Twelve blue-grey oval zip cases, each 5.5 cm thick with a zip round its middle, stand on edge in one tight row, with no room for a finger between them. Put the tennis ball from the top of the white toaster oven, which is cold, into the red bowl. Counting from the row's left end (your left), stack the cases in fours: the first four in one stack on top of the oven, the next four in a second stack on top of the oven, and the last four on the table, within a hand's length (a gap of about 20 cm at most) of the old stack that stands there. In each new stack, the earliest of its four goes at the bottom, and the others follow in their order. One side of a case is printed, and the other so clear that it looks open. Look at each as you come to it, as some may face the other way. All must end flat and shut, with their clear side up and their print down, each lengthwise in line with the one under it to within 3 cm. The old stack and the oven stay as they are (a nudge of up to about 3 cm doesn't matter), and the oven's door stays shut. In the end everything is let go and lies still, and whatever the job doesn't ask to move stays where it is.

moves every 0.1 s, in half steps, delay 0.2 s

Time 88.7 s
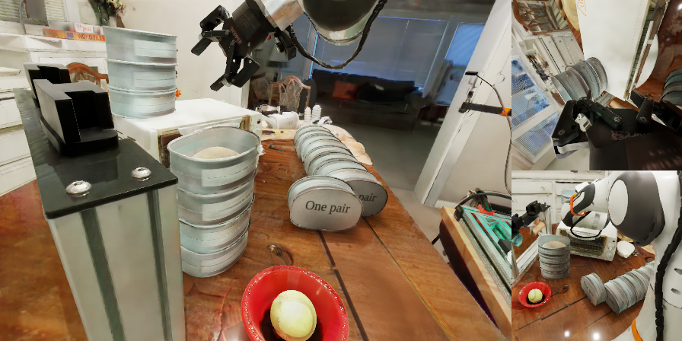C525 R476516390435574516554560441088e617427350

R700602450454554450500e582462463
R706592450458558452500e583464465
R708584449464558452500e583468465
R706574448468558453500e583470467
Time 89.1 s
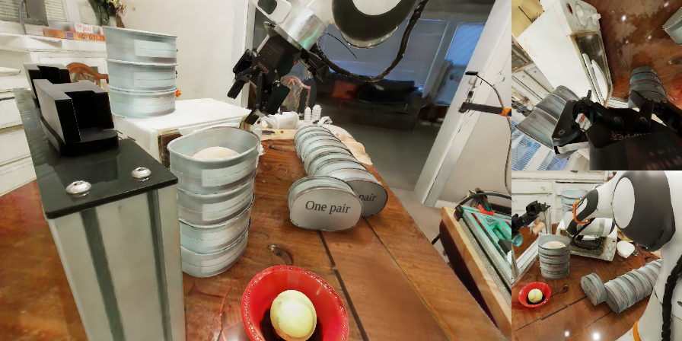C525 R498533384457590510545531416088e624423347

R702564450474556455500e579474471
R692554454478552457500e577476473
R678544457484548461500e573480475
R662534461487542465500e567482479
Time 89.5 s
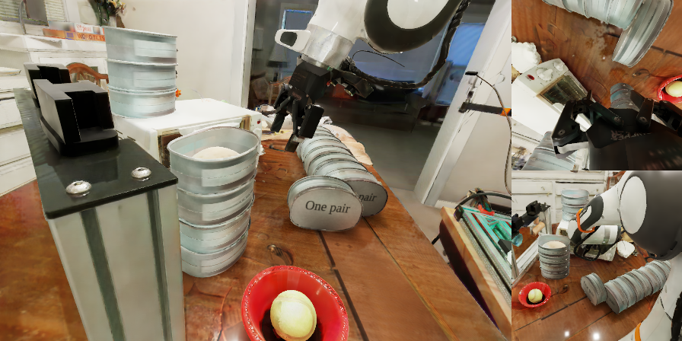C525 R523545378480598504523509403088e630420344

R642524464489536470500e563486481
R617514469493528476500e555488482
R591506476495518482500e547490486
R567498481496510488500e539492488
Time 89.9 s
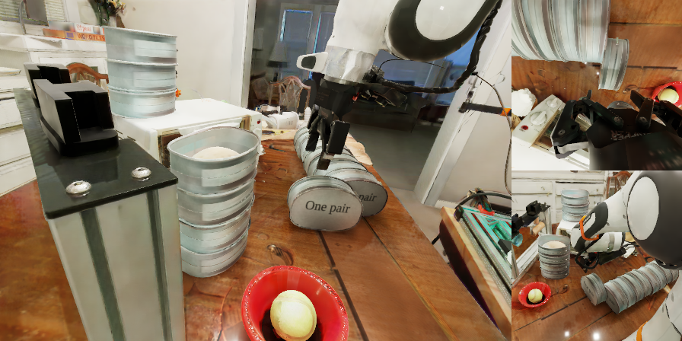C525 R540551374495600501503501400088e635419343

R551494486498504492500
R541492488498502492500
R536492489500500494500
R536492489500500494500
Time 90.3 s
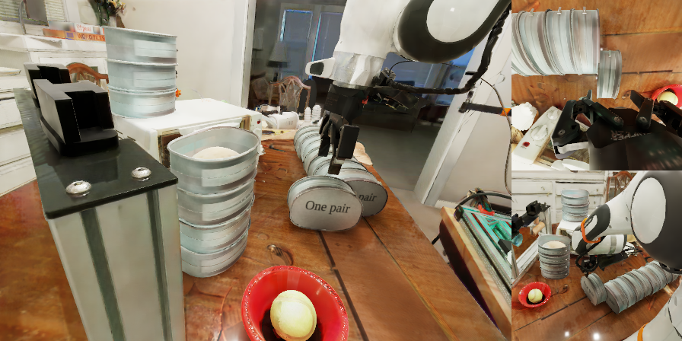C525 R544552373497600500499500400088e637418342

R534494489500500494500
R530492489
R522494493
R512496496
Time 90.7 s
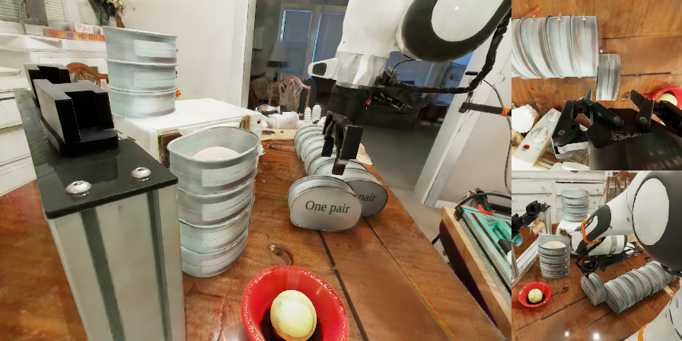C525 R547552373499600500499500400088e639418341

R504498498
hold
R496504500
R494504502
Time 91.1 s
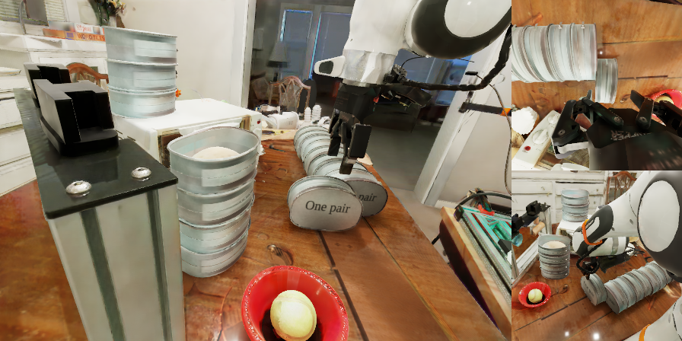C525 R549551372500600500499500400088e641418341

R494504502
R494504502
R494504502
R494504502
R494504502
R494504502
R494502502
R494500502
R494500502
hold
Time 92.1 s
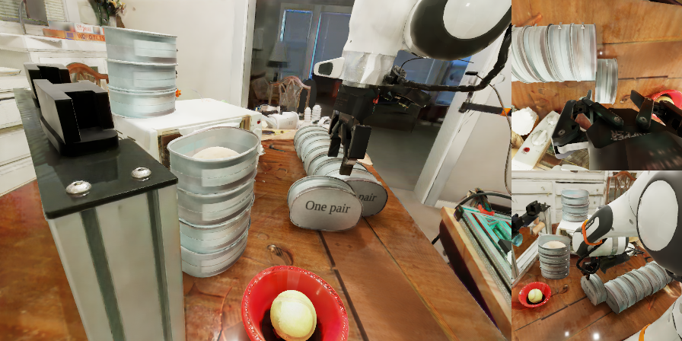C525 R549551372500600500499500400088e641418341

hold
hold
hold
hold
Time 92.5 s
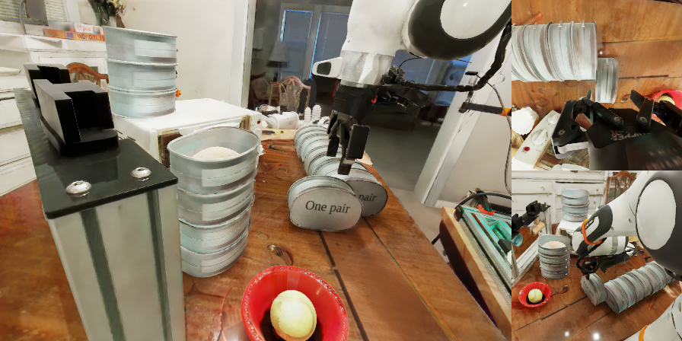C525 R548551372500600500499500400088e639418341

R486526499
R472552501
R470554501
R476558501
R484556501
R488552502
R492552502
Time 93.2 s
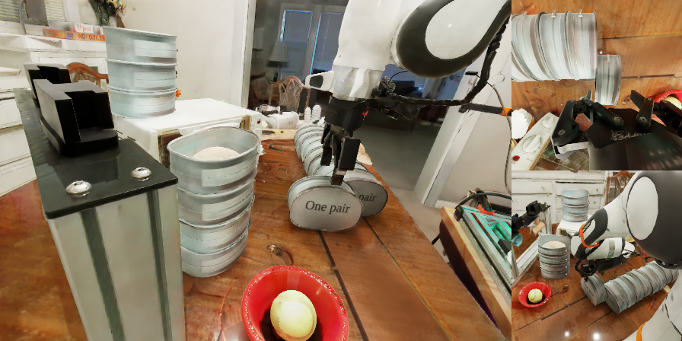C525 R546559372501600500499500400088e633420343

R492542502
R494534502
R494520502500500502460
R494510502500500502460
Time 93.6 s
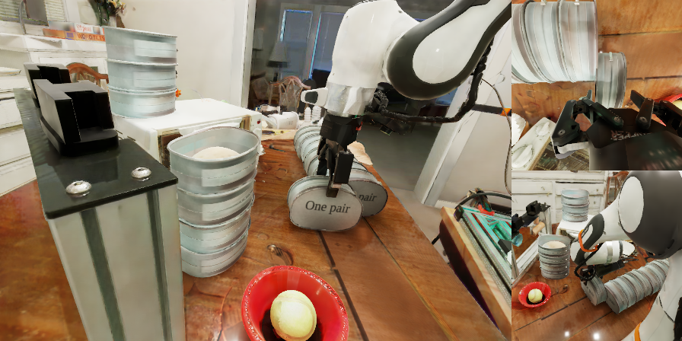C525 R545566372501600500499500400088e628421345

R494502502500500502460
R494500502500500502460
R496500500500500502460
R498500500500500502460
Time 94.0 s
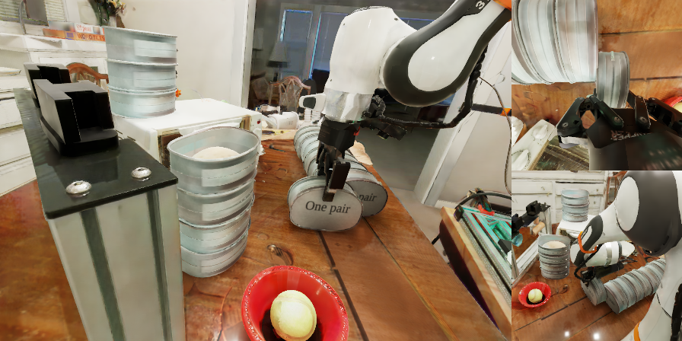C525 R545567372501600500499500400057e626422346

R498502500500500502460
R498500500500500502460
hold
hold
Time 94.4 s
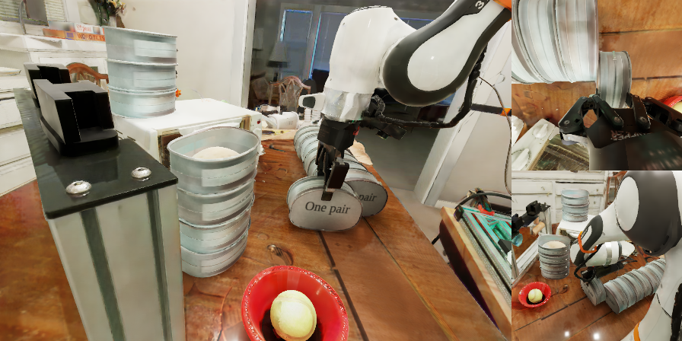C525 R545567372501600500499500400056e626422346

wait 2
R498458496
R496414496
R488374496
R486342495
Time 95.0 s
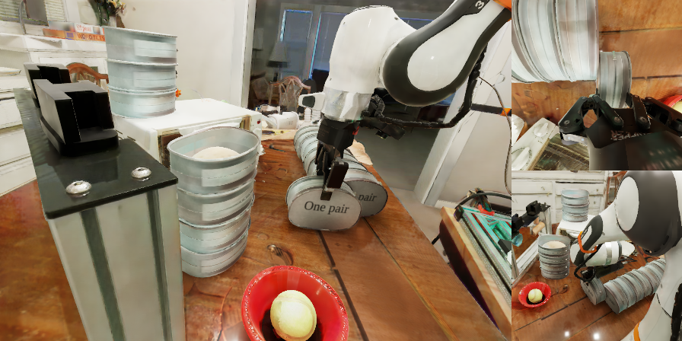C525 R543565373500600500499500400056e628421345

R494372494
R504414492
R514458491
R516486491
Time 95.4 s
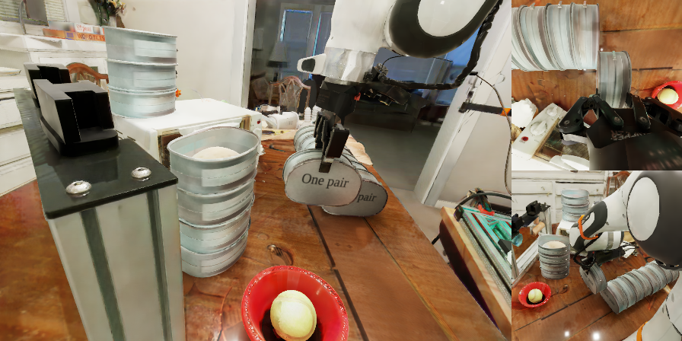C525 R540547373498600501500501400056e636419342

R512496492
R506496494
R502494496
R500494498
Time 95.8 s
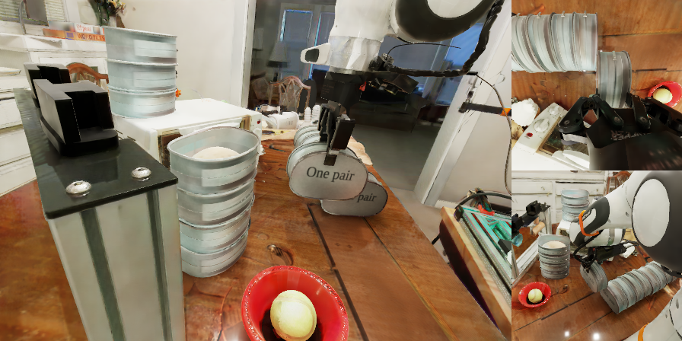C525 R542546372500600500499500400056e638418341

R498494500
R498496500
hold
hold
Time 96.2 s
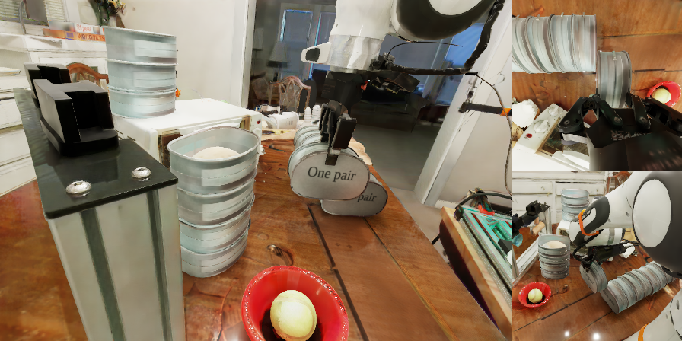C525 R542546372500600499499499400056e639418341

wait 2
R486460503504486510490
R472420507507474520490
R456384510513464529490
R449364512515458533490
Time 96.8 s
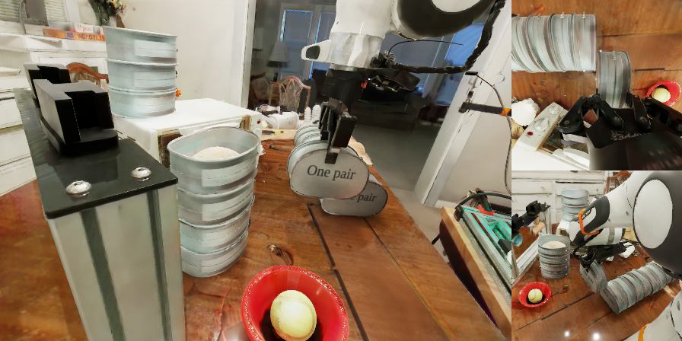C525 R540543372498600500502500400056e642418340

R445362516517456535490
R441368520519456535490
R433378523521456533490
R423386527523456533490
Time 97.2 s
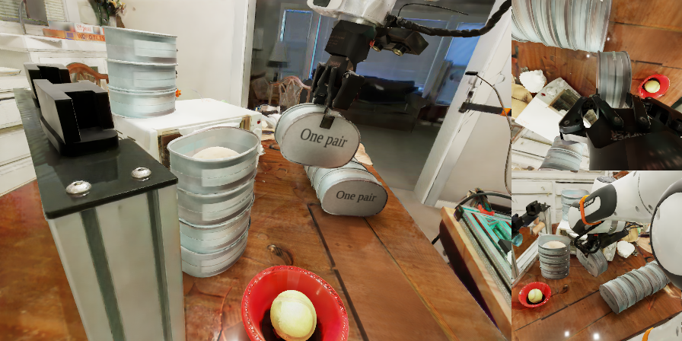C525 R532522373482598505520509402056e650417337

R413392530525458533490
R405396534527458533490
R398400538529460531490
R394402540531460531490
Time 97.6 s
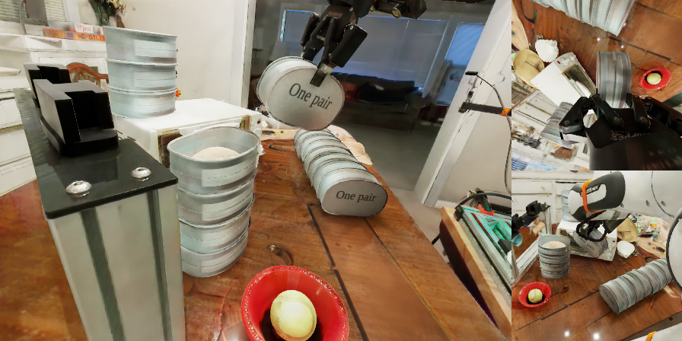C525 R521504375465593510535523409056e655417336

R386408543535460529490
R378416545537462530490
R370424549539464528490
R364430550539464528490
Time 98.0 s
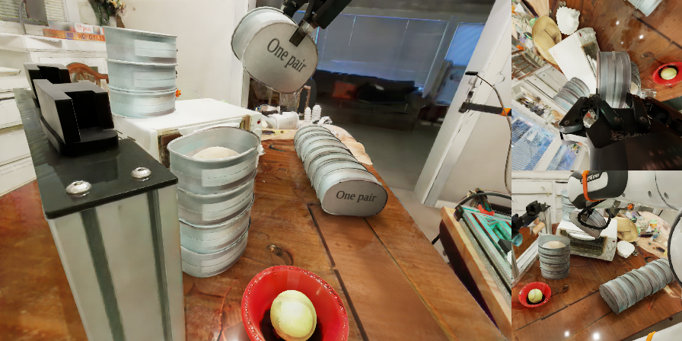C525 R508488379449585514545541420056e653417338

R370442551539468524490
R376452549537472522490
R386462545533476519490
R386468543533476519490
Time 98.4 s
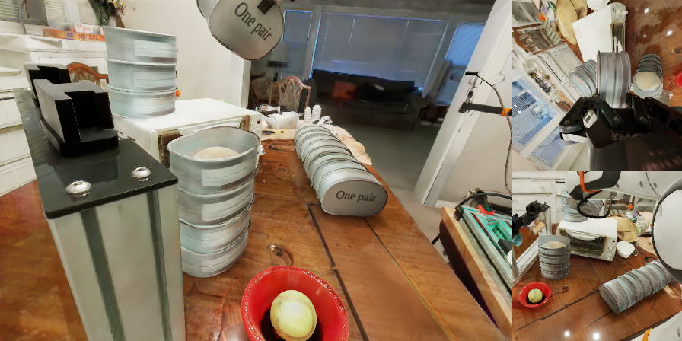C525 R492477383436575518549558435056e645417340

R386472543533478519490
R386474541533478519490
R384482541533480519490
R380486541535480521490
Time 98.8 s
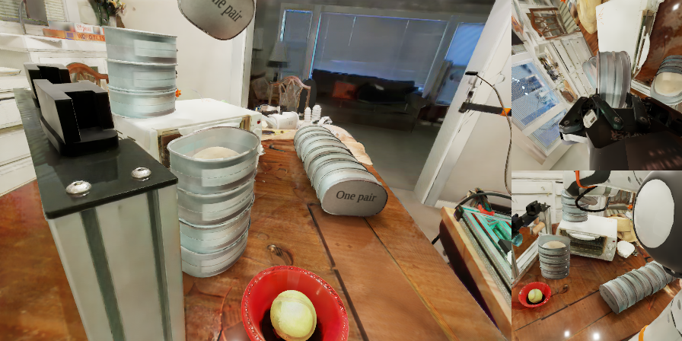C525 R479471387428567521549569448056e636419342

R382490541535482521490
R380502541535484519490
R380512541535484519490
R382518539535484519490
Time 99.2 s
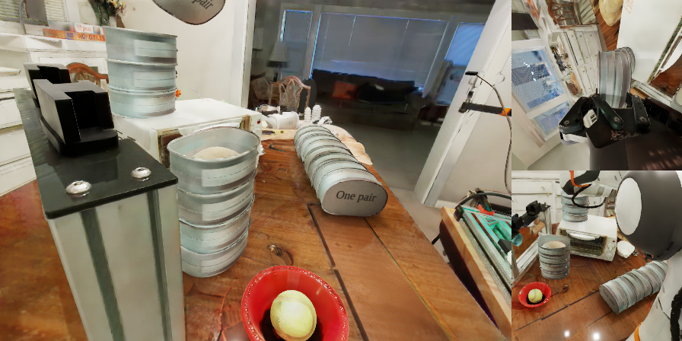C525 R466468391421557523547580462056e625422344

R386530541539484524490
R390538546543484526490
R418554539535488521490
R445566532523494515490
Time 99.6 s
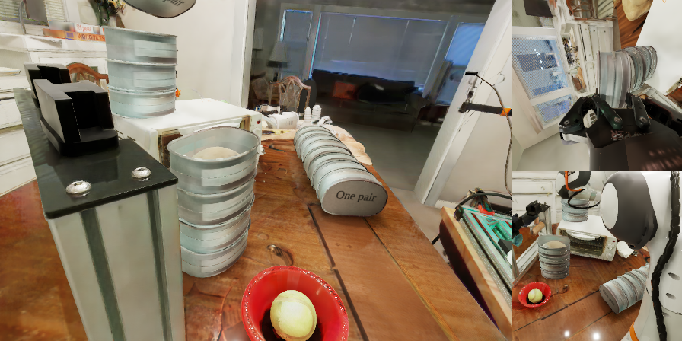C525 R452471394415546524542588479056e613429348

R465558523516496509490
R479542517512496506490
R486522511512496506490
R489512514512496504490
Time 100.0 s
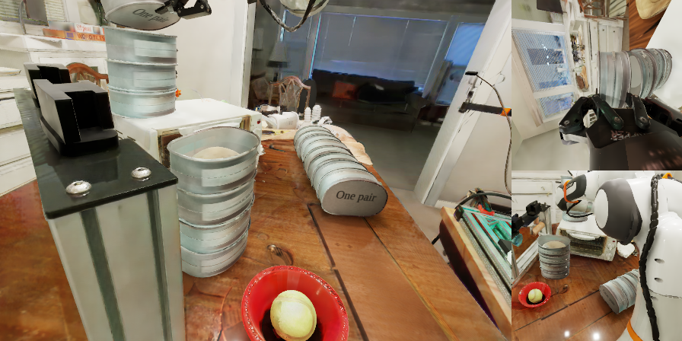C525 R446480396412541525538591484056e605434351

R491506514512498504532
R492506512510498504532
R492506512510498504532
R492506512510498504524
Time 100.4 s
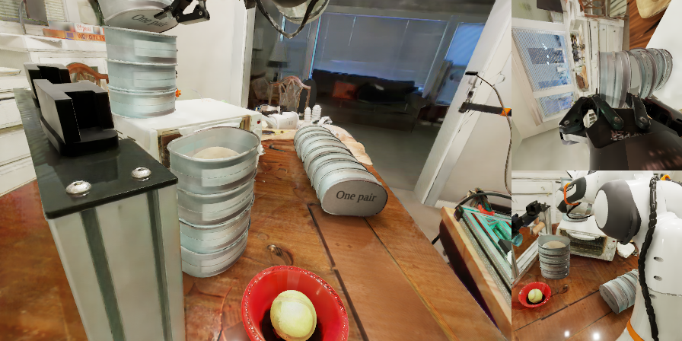C525 R446481396412541525538591485064e604435352

R492508512510498504515
R492508510508498502506
R494508510506498502500
R496504506
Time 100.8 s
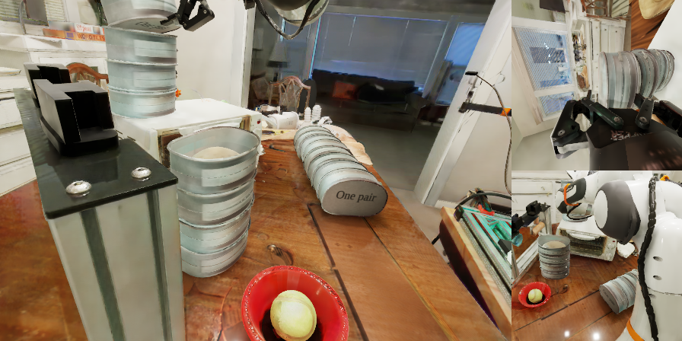C525 R446481397412539526537592488088e603436352

hold
R500496498
R500496496
R502496496
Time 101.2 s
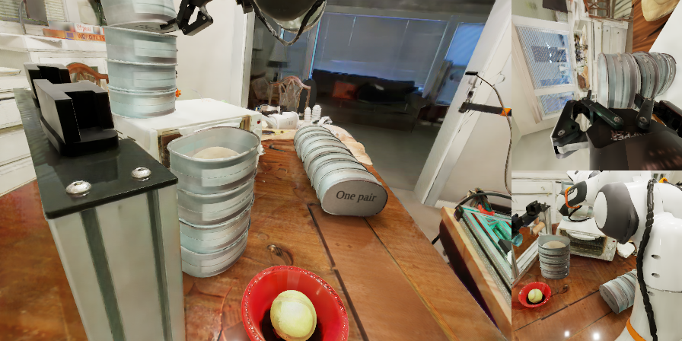C525 R445482398411538526536593490088e602437353

hold
R492504504496500490500
R480506507495500482500
R494506502495500482500
